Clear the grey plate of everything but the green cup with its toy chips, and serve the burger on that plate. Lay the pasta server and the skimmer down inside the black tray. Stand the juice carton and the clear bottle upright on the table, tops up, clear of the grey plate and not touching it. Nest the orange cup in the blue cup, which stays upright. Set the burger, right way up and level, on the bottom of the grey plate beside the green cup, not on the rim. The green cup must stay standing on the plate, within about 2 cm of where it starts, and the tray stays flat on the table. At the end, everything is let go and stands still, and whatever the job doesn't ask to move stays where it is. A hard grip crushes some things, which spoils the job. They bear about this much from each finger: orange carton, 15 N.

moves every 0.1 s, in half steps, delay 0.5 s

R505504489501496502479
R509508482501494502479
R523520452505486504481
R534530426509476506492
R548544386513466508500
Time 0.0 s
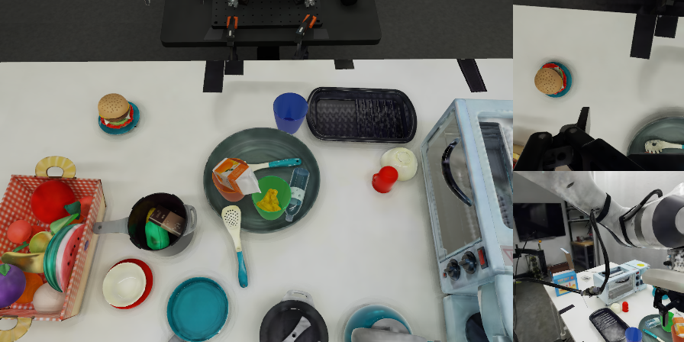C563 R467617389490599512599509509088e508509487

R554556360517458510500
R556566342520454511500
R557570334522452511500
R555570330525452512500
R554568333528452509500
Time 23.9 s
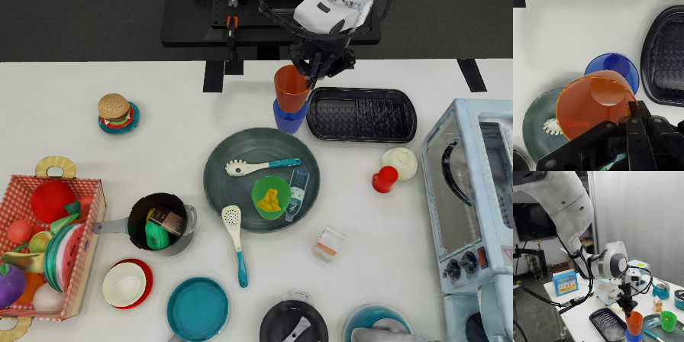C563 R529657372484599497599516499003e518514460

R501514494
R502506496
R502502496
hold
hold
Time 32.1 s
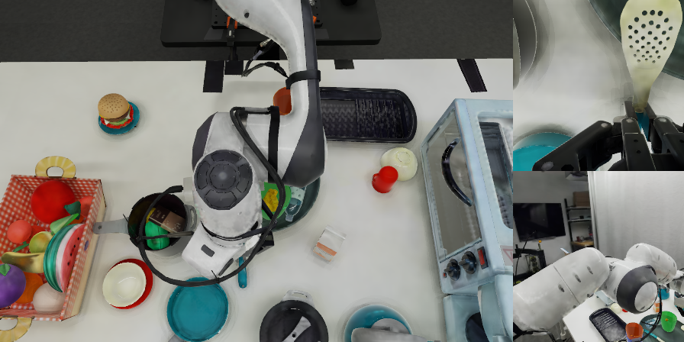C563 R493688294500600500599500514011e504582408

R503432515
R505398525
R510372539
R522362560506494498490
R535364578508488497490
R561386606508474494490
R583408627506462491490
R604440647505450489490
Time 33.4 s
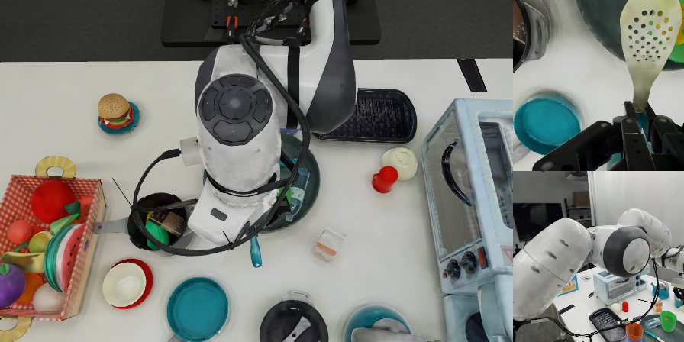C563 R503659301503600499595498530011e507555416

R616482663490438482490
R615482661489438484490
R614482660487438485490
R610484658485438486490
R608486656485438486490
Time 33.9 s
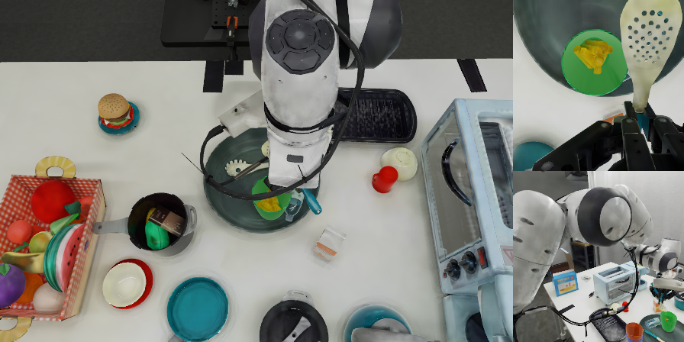C563 R526658323511599501576492565011e509537427

R605490654484440487490
R592508643482444488490
R581528634483450490490
R559560613484458491490
R542584595487466495490
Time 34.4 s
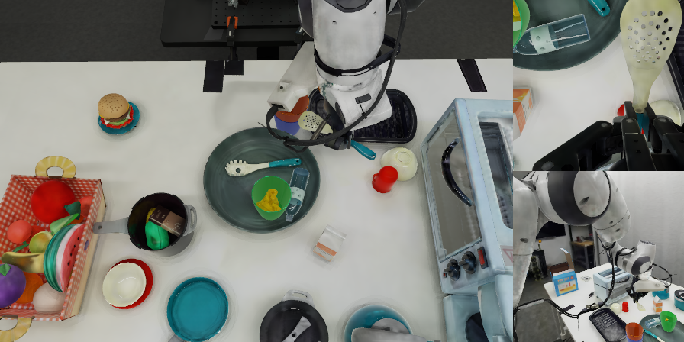C563 R552657348522598501539490592011e512526439

R524604569489478495490
R514618549492486496490
R510612532495490496490
R505600521497494499490
R503576515
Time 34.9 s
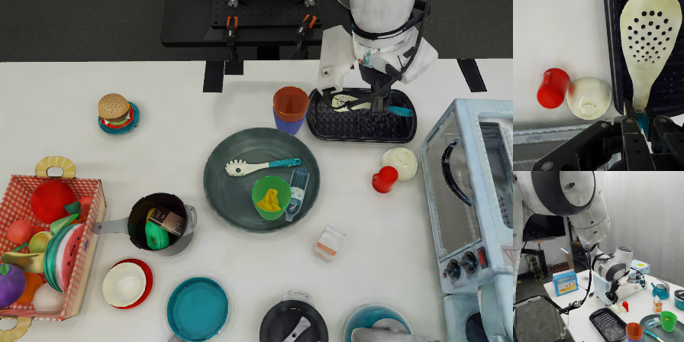C563 R567664365527596500512496599011e514524441

R505556507
R505536504
R505526504496496501490
R503514505496496501490
R502508506496496501490
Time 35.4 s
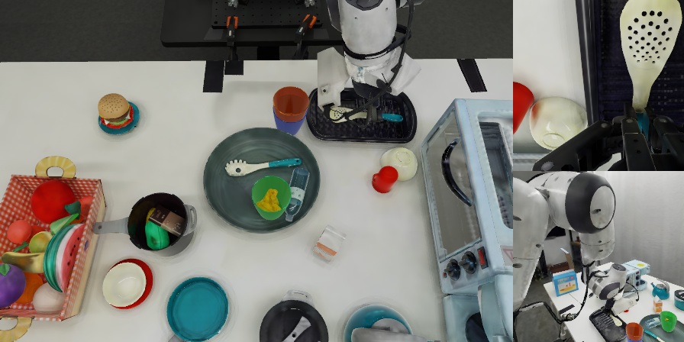C563 R569683371529596500507497600011e513531432

R501502509
R501500509
R501500509
R501500509
R501500512
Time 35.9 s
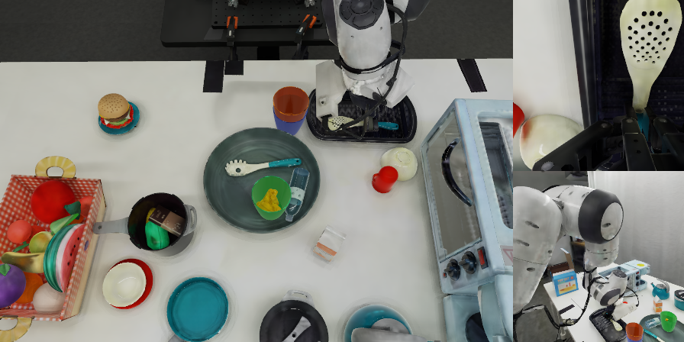C563 R569688370529596501507497600011e514536428

R499500513
R497498509
R495498506
R497496502
R496494501
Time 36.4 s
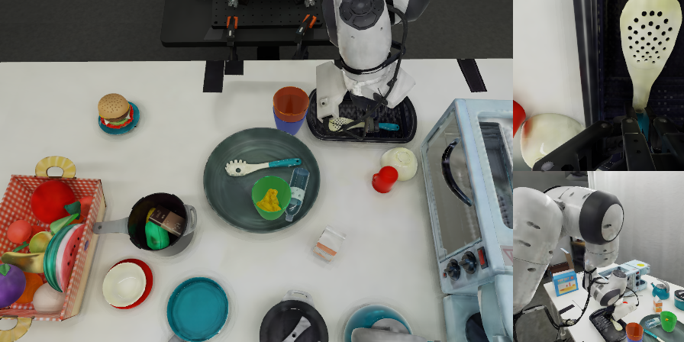C563 R570688370529596500506499600011e514536427

R497494499
R497494499
R497494499
R497494499
R497496502
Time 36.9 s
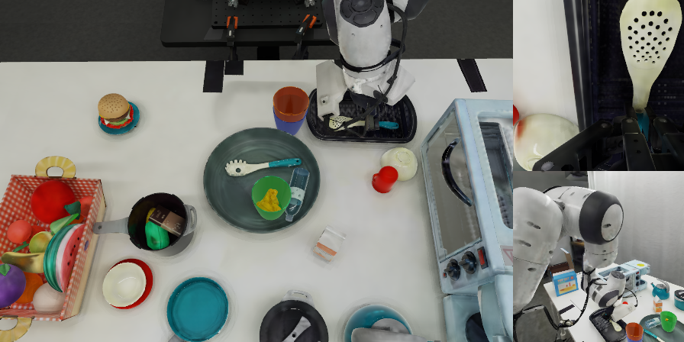C563 R570689371529596499505499600011e514536427

R498498504
hold
hold
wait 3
R500500500500500500518
R500500500500500500518
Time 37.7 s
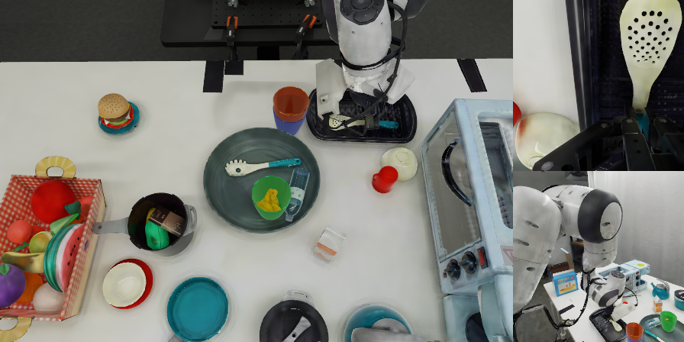C563 R569688371529596499505500600011e514536428

R500500500500500500517
R500500500500500500508
R497486499
R493474500
R481436501
R472404505
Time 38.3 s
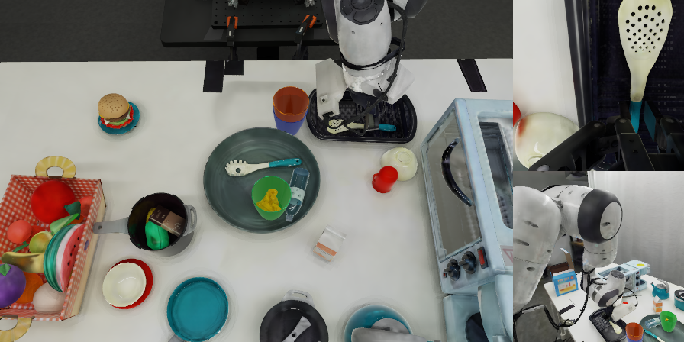C563 R569688371529596499505500600029e514535428

R455376502
R440362501502498503500
R413374487501496509512
R395390475499492513512
R374422459500488517509
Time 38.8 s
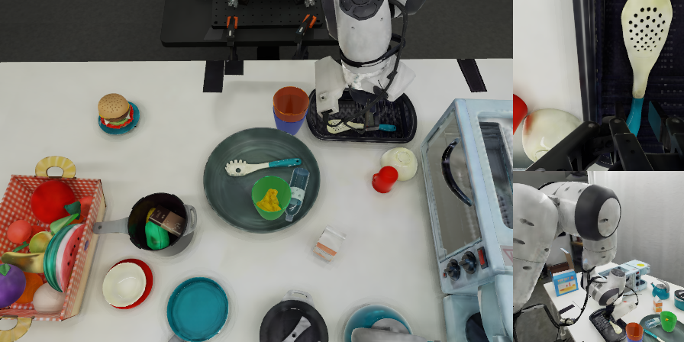C563 R567681370529596498505500600028e513530434

R360450442500484522500
R350476424500480524500
R349494413502480523500
R367508414502480520500
R386520416504482519500
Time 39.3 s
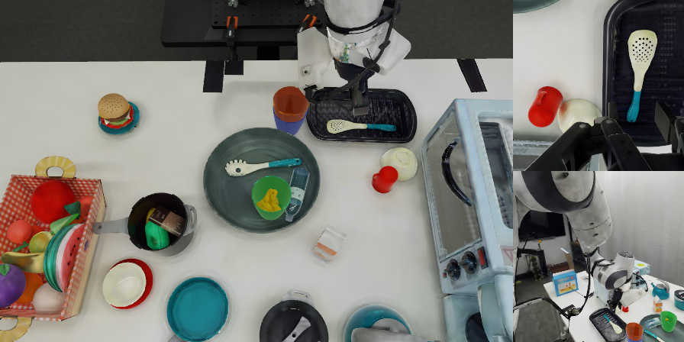C563 R551661366522597498503501600040e509521446

R417532429505484514500
R441540439504488509500
R472544456505490504500
R493544469504492499500
R506536477503494498500
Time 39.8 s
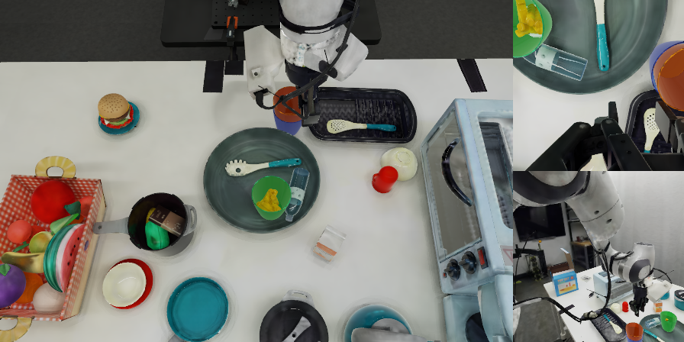C563 R521656354504600498492502600040e506520448

R511526480
R511518480
R511514480
R511514480
R509514484
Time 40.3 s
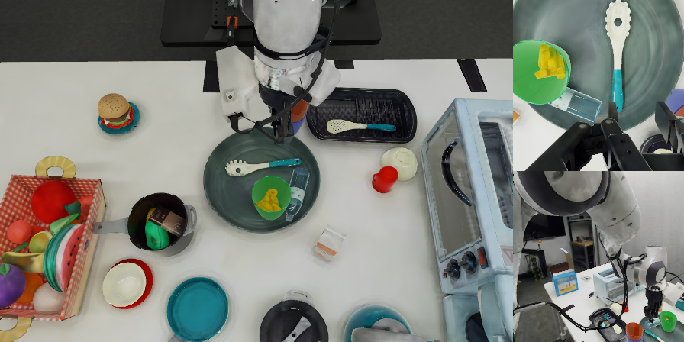C563 R512661348499600499488501599040e503524442

R506512491
R502508496
hold
hold
R499496503
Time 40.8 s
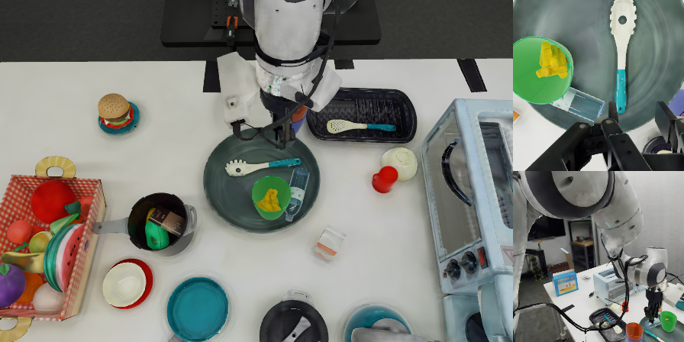C563 R513662347500600499487501599040e503525440

R499496503
R501496504
R501496504
R501496504
R499496503
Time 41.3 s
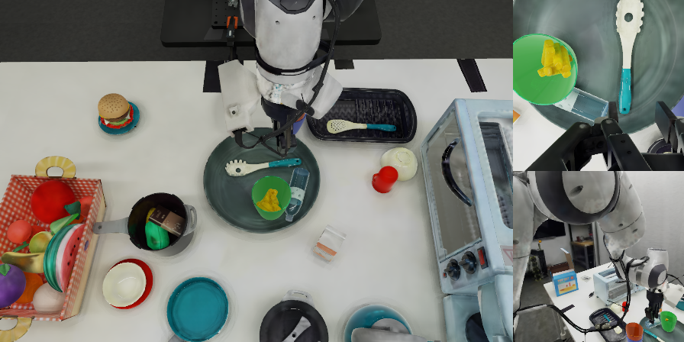C563 R513664346500600500486500599040e502528437

R499496503
R499496503
R499510503
R499524503
R499562503
R498600501
R501620497
R504624492
R505606487
R506584481
R505560479494504499500
R505544479494504499500
R505530479494504499500
R504520481493504500500
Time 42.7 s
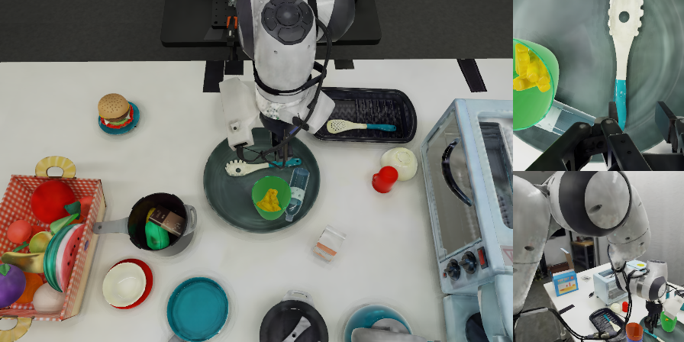C563 R512680349500600502484498599040e501533432

R505516482493504500500
R504514485494504499500
R505516487496506501500
R505516487496506501500
R504514488496504501500
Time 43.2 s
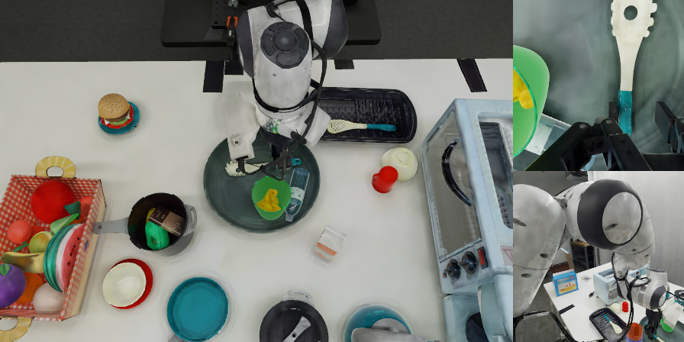C563 R513686348500600503484497599040e501538427

R504512492
R501506494497502499460
R501502497499500498460
R499498498500500500463
R498496501500500500474
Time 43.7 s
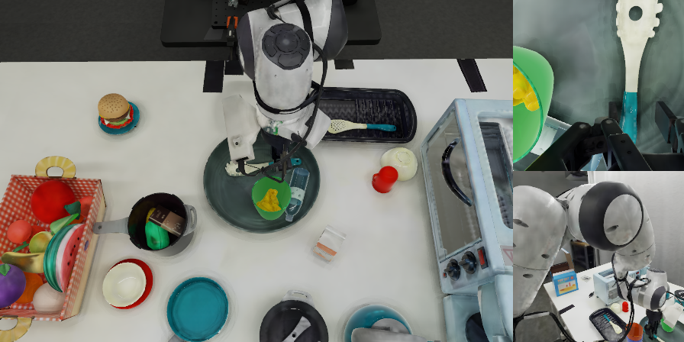C563 R513687347500600501485499599040e501539426

R498498501500500500484
R499498503500500500485
R499498503500500500485
R499498503500500500485
hold
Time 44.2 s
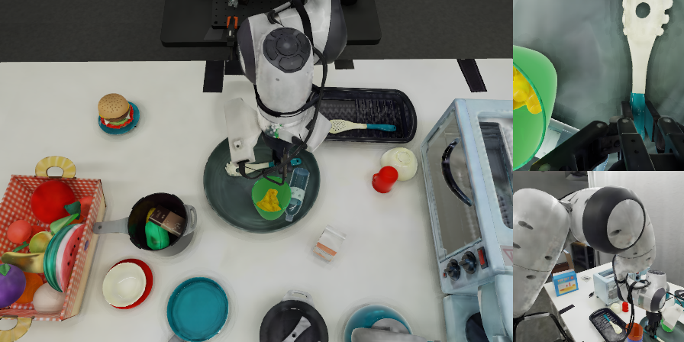C563 R513689346500600500486500599015e501540426

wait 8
R499486503
R499474503
R499438503
R499406506
R504368512
R508340521
R527340535506502498490
R544352550506502498490
R575384572507504495490
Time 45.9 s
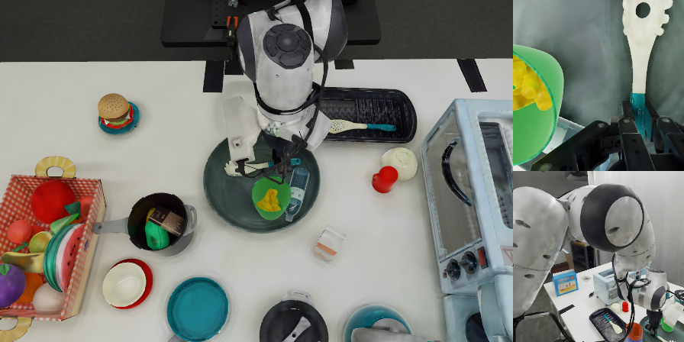C563 R513684344499600498486502599015e501536429

R598410588507506495490
R624444604505510497490
R639464613506514498490
R653480618506516498490
R654486617503516498490
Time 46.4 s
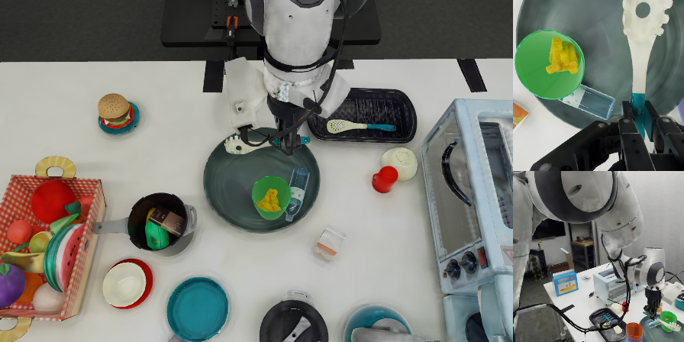C563 R518658346499600497488503599015e505524441

R649498609502516499490
R641510602501516497490
R622536588501516497490
R605560573501514497490
R578588553501510497490
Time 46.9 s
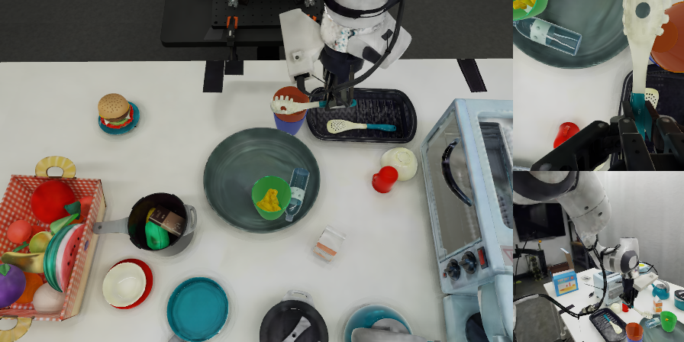C563 R543652363499600500495500600015e514517453

R562614537501508497490
R543630519502506496490
R530640508503504498490
R520624498
R518606490
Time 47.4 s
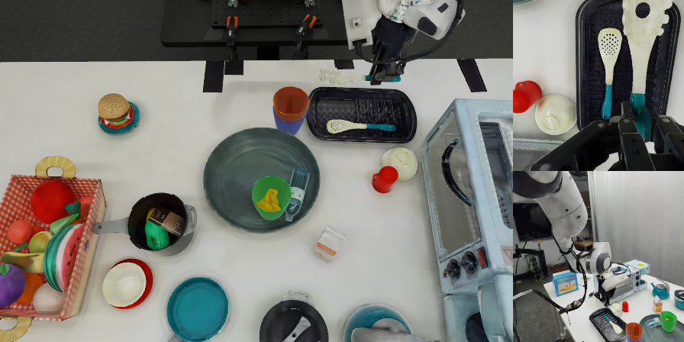C563 R566658380499600499503501600015e520517455

R519580485
R517562483
R516546481
R515536483
R513524484
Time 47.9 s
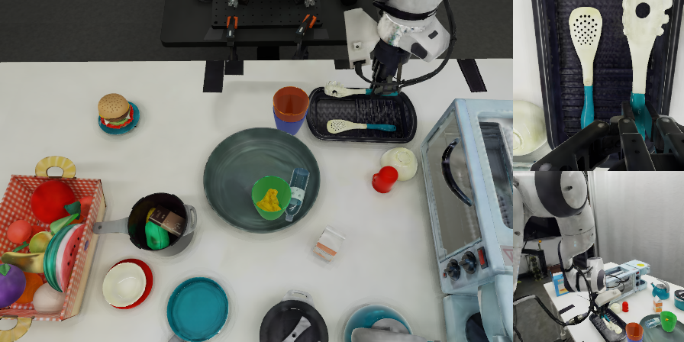C563 R569679385499600500505500600015e523524442

R512518486
R511512488
R511510488
R511510488
R509510489
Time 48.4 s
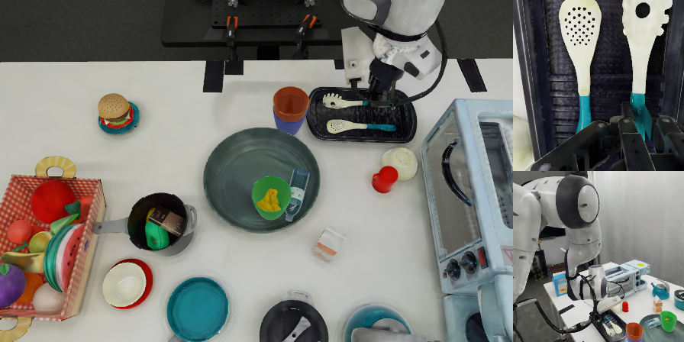C563 R570687384499600500506500600015e525530435

R509510492
R505508494
R504504495
R501502497
hold
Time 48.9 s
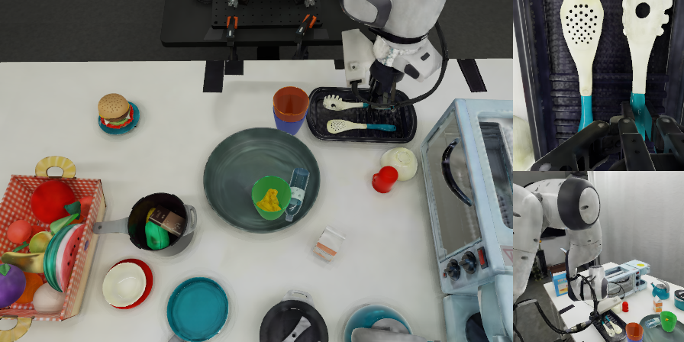C563 R571687383499600500506500600015e525531434

hold
hold
hold
hold
hold
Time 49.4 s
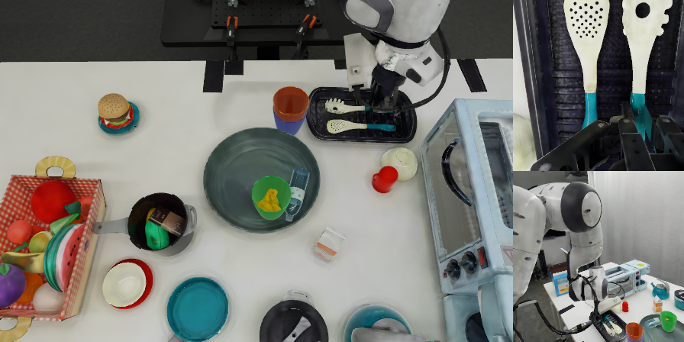C563 R572688382500600500506500600015e526532433

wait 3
R499496503500500500514
R499496503500500500513
R499496503500500500513
R499496503500500500505
R499484503
R499472503
R494456499499504498500
R489442498501508497500
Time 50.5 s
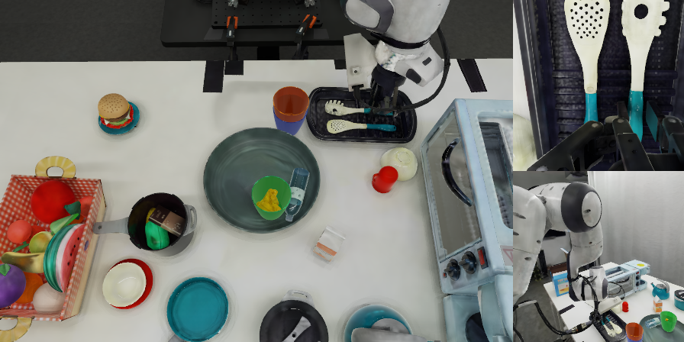C563 R572688382500600500506500600028e526532433

R464438483501528494519
R442438472503544493519
R415446454505566489516
R401454442504580485506
R397462435506590481500
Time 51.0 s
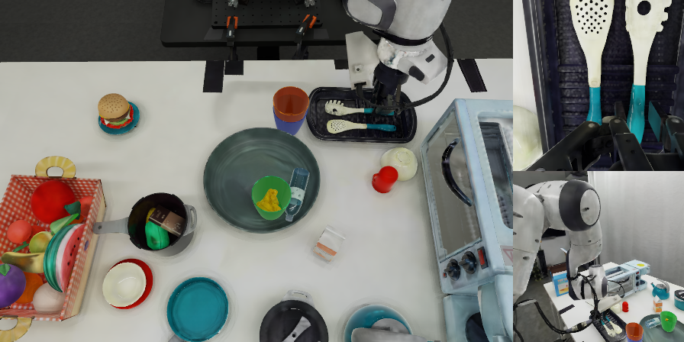C563 R573685381501600498506502600028e525530435

R397468433507594478500
R404472428508594477500
R409472422509594474500
R413472417511594473500
R416474417512594472500
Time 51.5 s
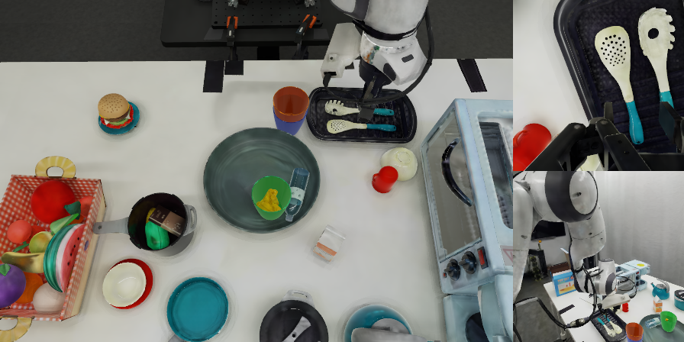C563 R559676370507600496545501589047e518526439

R416476417517594471500
R420480417522594468500
R427486419522586468500
R431490421522580468500
R445496431519566472500
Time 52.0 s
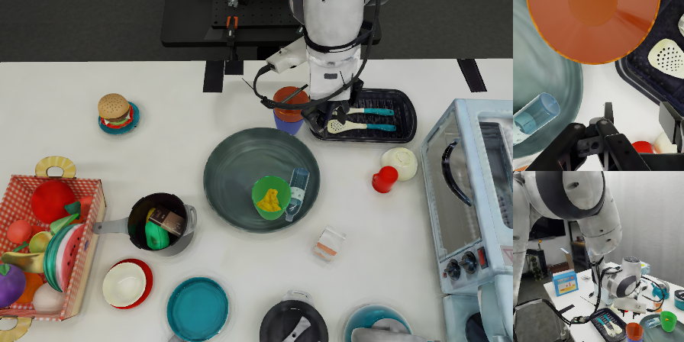C563 R538670355516598491587490548047e509525440

R457500442519556475500
R475502457516540477500
R487504468513530481500
R500506478509518484500
R505508487506510488500
